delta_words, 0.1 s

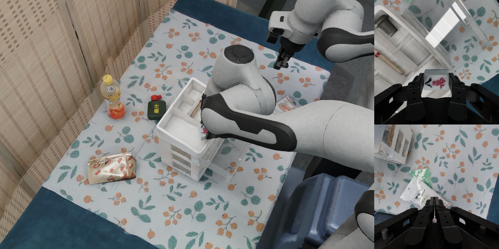R 286 1051 826, -16 99 4, 24 0 97, 2. L 56 1058 599, -18 98 -3, 27 2 -96, 41. Camera 1327, 0 87 50, 100 0 0

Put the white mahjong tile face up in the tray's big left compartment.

R right 0 close 2 L left 24 away 11 tipnear 1 ccw 15 close 40
